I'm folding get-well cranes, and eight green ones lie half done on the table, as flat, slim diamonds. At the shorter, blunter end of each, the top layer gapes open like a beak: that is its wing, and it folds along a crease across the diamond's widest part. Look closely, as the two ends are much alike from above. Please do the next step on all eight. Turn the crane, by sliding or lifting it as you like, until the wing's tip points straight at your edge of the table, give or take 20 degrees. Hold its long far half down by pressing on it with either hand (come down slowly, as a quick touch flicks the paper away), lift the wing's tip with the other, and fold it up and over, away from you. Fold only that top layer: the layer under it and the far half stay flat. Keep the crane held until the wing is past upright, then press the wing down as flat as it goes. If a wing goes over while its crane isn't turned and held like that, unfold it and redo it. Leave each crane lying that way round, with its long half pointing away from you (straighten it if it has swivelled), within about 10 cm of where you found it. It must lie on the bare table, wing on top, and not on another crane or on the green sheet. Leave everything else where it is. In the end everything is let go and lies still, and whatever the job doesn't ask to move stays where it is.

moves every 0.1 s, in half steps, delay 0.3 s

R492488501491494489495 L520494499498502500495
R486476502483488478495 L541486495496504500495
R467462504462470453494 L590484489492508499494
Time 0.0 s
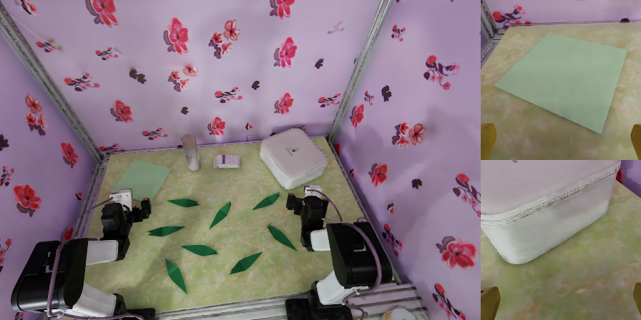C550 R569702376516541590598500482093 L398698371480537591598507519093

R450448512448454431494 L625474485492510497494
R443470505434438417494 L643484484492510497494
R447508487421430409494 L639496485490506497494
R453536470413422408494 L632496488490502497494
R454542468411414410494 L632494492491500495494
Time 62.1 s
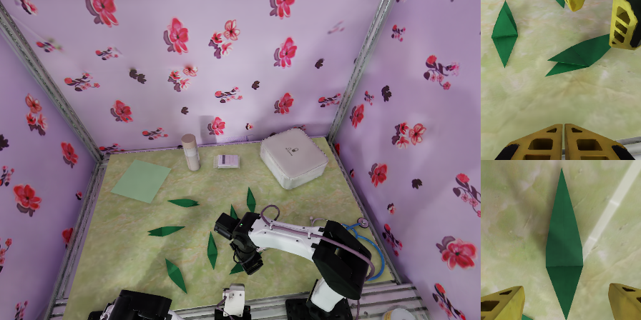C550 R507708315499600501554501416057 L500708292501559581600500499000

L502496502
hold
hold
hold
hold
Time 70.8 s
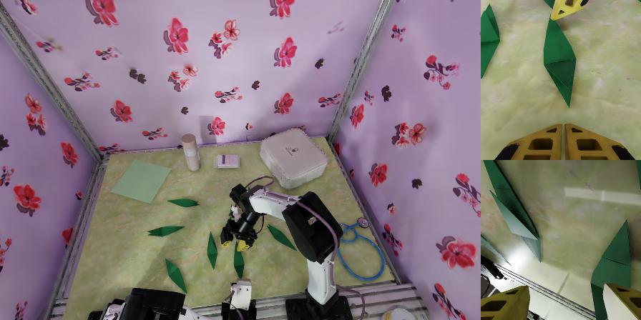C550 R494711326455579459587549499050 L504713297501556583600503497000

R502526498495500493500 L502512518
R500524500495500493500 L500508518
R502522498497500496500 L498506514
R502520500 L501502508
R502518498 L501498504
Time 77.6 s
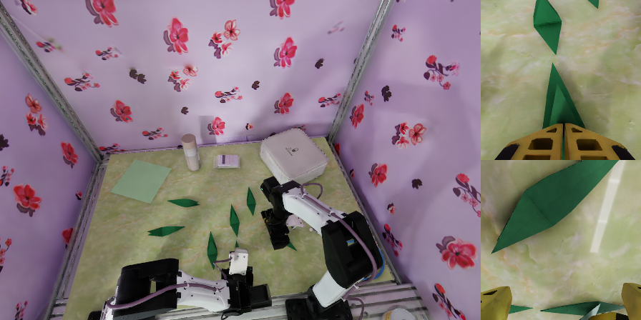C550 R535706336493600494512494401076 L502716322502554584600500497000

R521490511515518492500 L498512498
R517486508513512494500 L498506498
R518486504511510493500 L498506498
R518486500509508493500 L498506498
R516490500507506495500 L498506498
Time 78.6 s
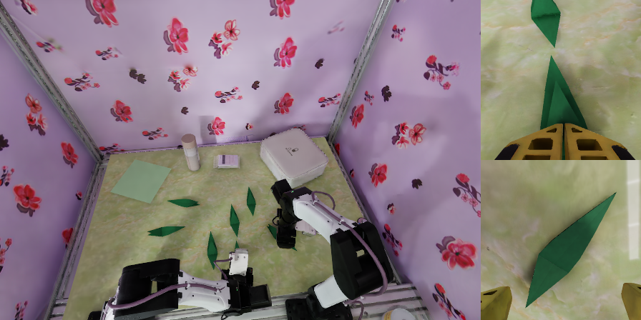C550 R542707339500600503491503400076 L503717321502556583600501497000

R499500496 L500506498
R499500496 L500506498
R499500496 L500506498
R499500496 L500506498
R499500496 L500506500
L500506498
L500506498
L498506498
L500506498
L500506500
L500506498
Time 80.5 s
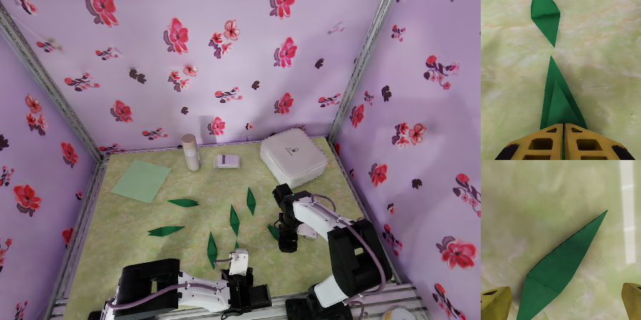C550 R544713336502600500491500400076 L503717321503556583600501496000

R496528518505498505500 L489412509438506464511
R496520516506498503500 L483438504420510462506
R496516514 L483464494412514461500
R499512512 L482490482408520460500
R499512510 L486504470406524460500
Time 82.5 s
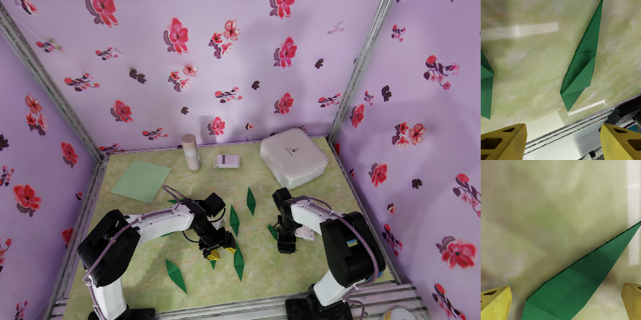C550 R544720338500600502492502400076 L493710322548583470588458522050

R500504504 L502484500
R500504504 L502486502
R500504504 L502488502
R500504504 L502492502
R500504504 L502496502
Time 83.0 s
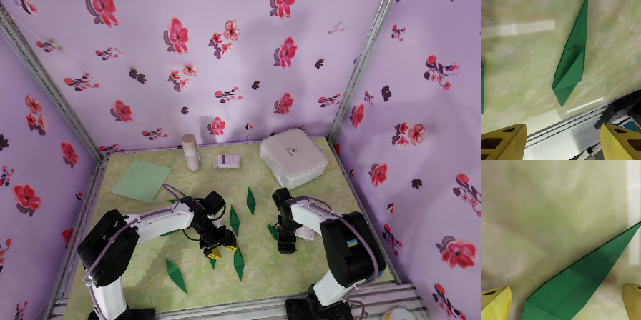C550 R544720338500600502492502400076 L494708322549582470587456522050

R500504504
R500504504
R500504504
R500504504500500500495
R500502504500500500495
R500500504502500500494
R501500506502500500494
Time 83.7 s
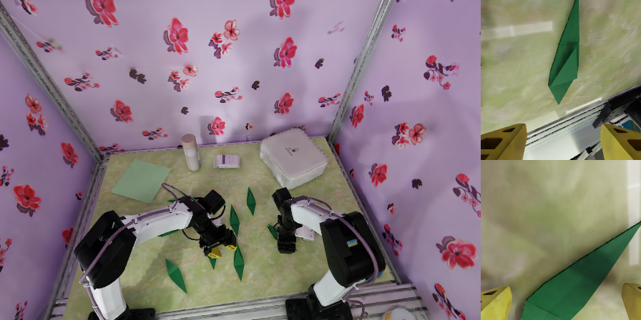C550 R544720338500600502492502400075 L494707322550582471587455522050

R501500508502500500494
R501500508502502500494
R499498510504502499494
R499498510504500499494
R499500508504500499494
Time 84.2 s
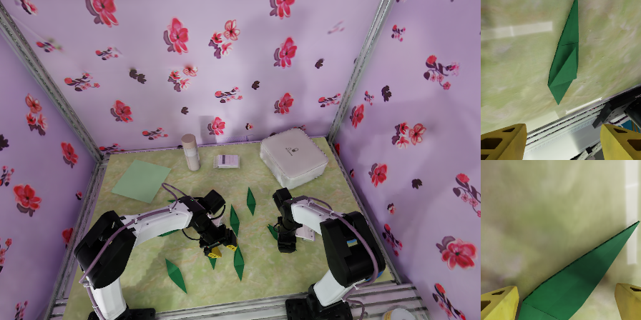C550 R544720337500600501493501400065 L494707322550582471586455522050

R501500508504500499494
R501500508504500499494
R501500508502500498494
R501500506502500498494
R501500506502500498494
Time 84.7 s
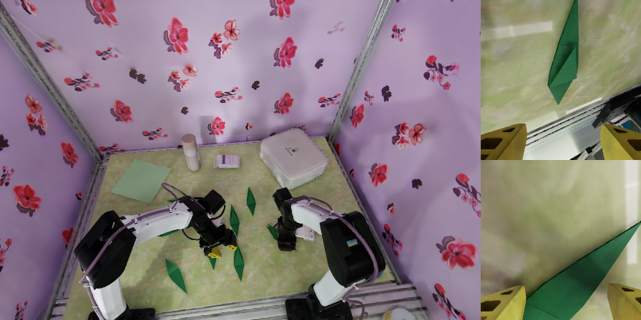C550 R544720338499600501493501400054 L494707322550582471586455522050

R500500500500500500494
R500500500500500500494
R500498500500500500494
R500496500500500500494
R500496500500500500494
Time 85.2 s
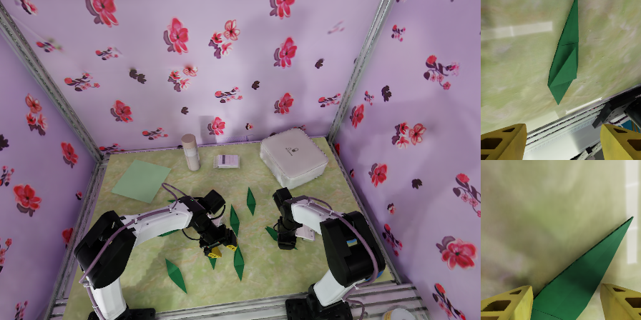C550 R544720338499600501493501400043 L494707322550582471586455522050

R500496500500500500494
R500496500500500500494
R500496500500500500494
R500496498500500500494
R500496498500500500495
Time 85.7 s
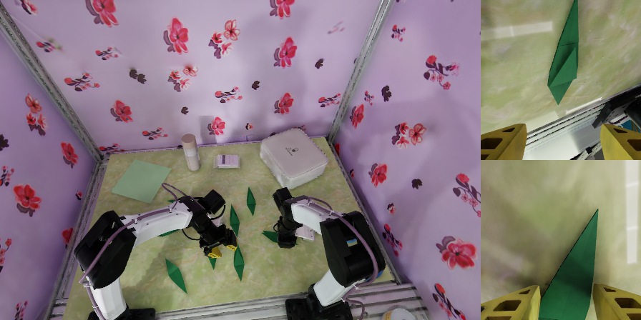C550 R544720338499600501493501400034 L494707322550582471586455522050

R500496498500500500495
R500496498500500500507
hold
R500480498
R500462498
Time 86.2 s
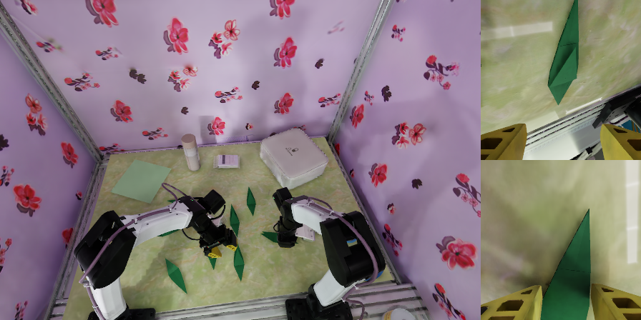C550 R544720338499600501493501400032 L494707322550582471587455522050

R496462500500486500500
R492464501500474500500
R477470503502436498500
R466476500502402498500
R458478501502374498500
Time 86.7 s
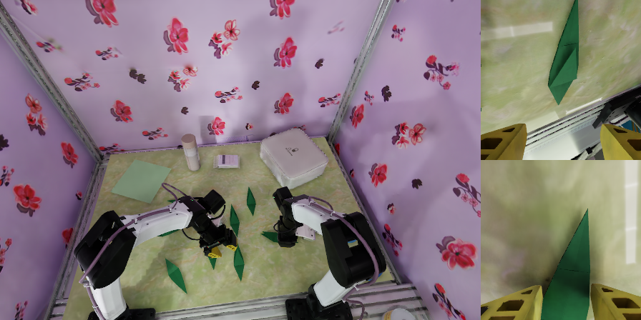C550 R544718338499600501495501400032 L494707322550582471587455522050

R453480502502358496500
R453484502501352494500
R453488502499348494500
R456490500499346492500
R457488503501344492500
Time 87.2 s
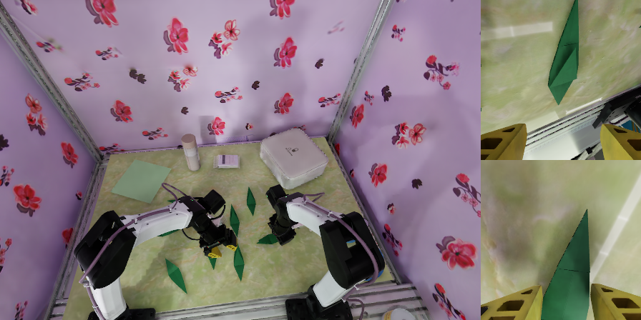C550 R538716339498600503553504415032 L494707322550582471587455522050

R460488501501354494500
R462488501501366494500
R471502502501396494500
R478514499501420494500
R488516500500450496500
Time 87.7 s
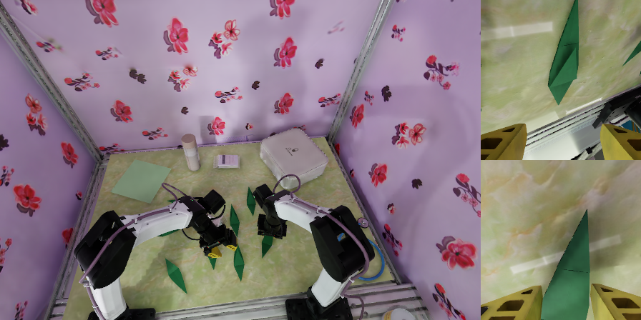C550 R530716341497600502599503489032 L494707322550582471587455522050

R489512505502470498500
R489506507504484500526
R491502505504490500526
R492490501502494498515
R494478499
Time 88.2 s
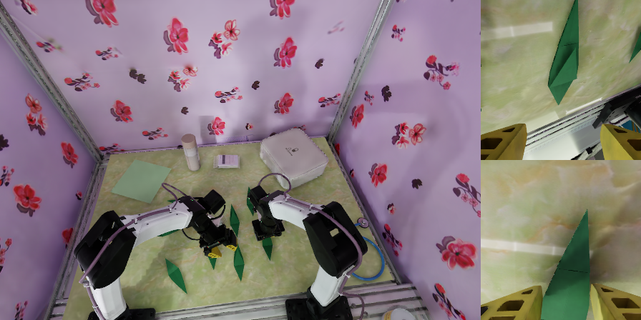C550 R527718341498600500596502528037 L494707322550582471587455522050

R495448495
R495420491
R495418475518498502495 L517500510
R498430455532502504495 L534502520
R506452422554510507494 L577506548
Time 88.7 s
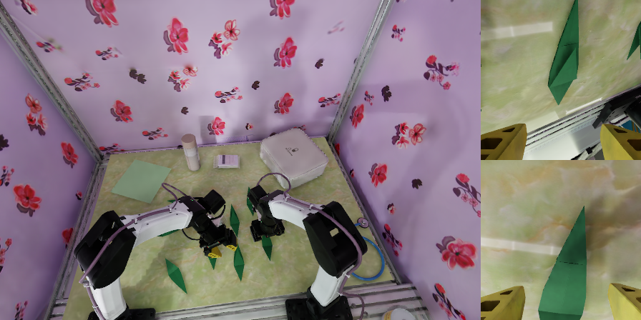C550 R527716341499600500596501529057 L494707322550582471587455522050

R511470409571520511494 L605522562494500503500
R508482420588526519494 L623538568491500507500
R501482444599532529494 L621542564489500511500
R498490469602538537494 L606544554488500513500
R500494482602542541494 L591548546486500512500
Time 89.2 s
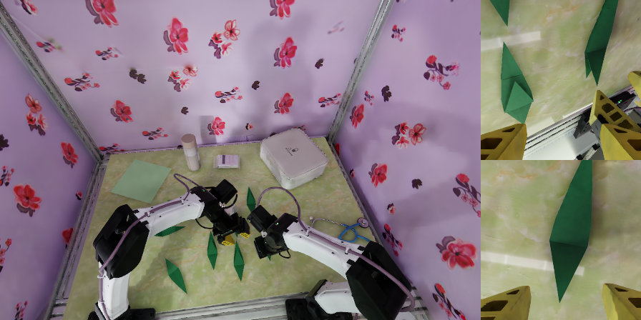C550 R529709324497597524594495534047 L509703334554580475584449520050

R502488502583542543494 L556552521484500516500
R498476516569540545494 L530556504484500518500
R495470526547534544494 L502554484484500518500
R491468521531524538494 L491550477484500516500
R490472515521514529494 L487546474486500514500
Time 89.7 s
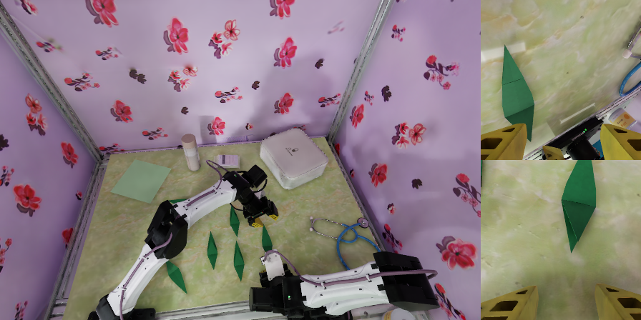C550 R531714311491572569595486527037 L532704350556579477583447518050

R493478511514508520494 L491544479488500513500
R493482507510504513494 L494544481491502511500
R495484505509504511494 L494544481491502511500
R496488503507502509494 L496540485491502509500
R498490504505502505494 L497530490495500507500
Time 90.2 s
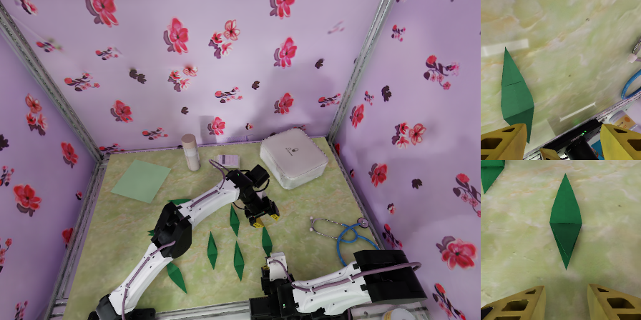C550 R530712313491561579599496514026 L532705349554580474584450521050

R500494502504500502494 L499512496
R500496500502500500494 L500496502
R500500500500498498494 L500494502
R502500500498500498495 L502492502
R502502500498500498495 L500494502
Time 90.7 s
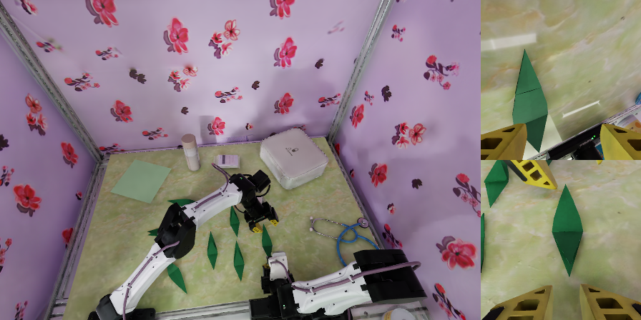C550 R530710313489557582599501513015 L532712347549582471587456522050

R502502500499500496495 L500494502
R502502500499500496495 L500494502
L500494500
L500494500
L500494500
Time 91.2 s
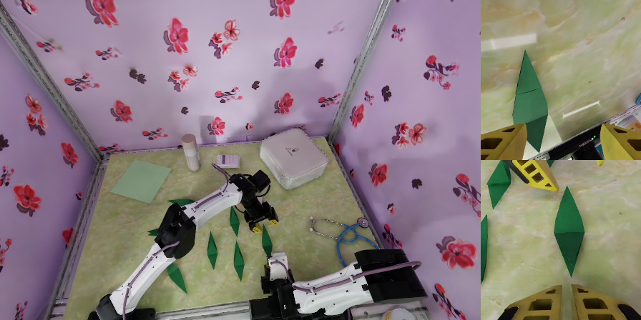C550 R529710313489557582599502513000 L532712347549582471587456522050

L500492502
L502490502
L502490502
L502492502
L502492502
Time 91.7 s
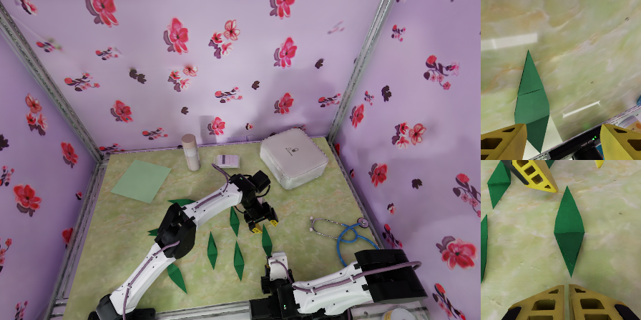C550 R529710313489557582599501513000 L531712346549582470587456523050

L502492502
L502492502
R505504493 L511492505503502494500
R507508489498504502500 L521494509505502493500
R507514491 L521500509505502495500
R503518494499504506500 L519510506
R498522500499504508500 L512528498498502500500
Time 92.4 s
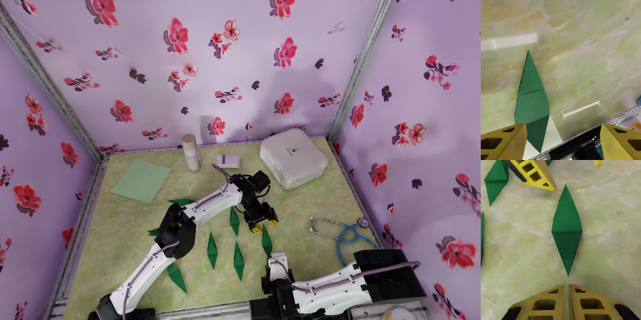C550 R530710313490557581599498513000 L531712347549582471587456523050

R496528503499502510500 L509544493496502503500
R495528509499502510500 L507548495496502503500
R496526514499500510500 L506550497495502505500
R494518517499500508500 L506554497493502505500
R492514517501498508500 L506558497493502505500
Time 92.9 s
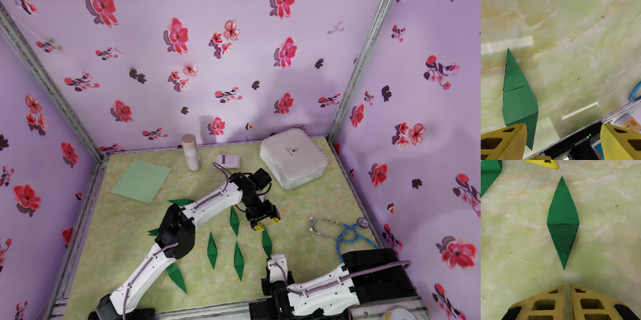C550 R531713313492558581599497512000 L533709347551581472586453521050

R490508513501498508500 L503558494493502507500
R489504509501498508500 L501556494493502507500
R491502505501498508500 L501552494493502505500
R494502503499498508500 L501548492493502505500
R496502501499500508500 L501548492493502505500
